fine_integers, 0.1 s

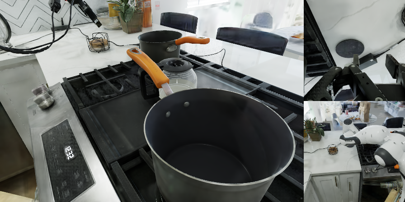R 747 -160 174, 40 -34 -85, 74 67 8, 44. Camera -58 -641 333, 80 25 -54, 26 -96 -5
74670,-16012,17422,10782,23689,-2000,4414

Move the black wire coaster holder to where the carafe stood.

78629,-13667,15713,10015,23711,-1962,4360
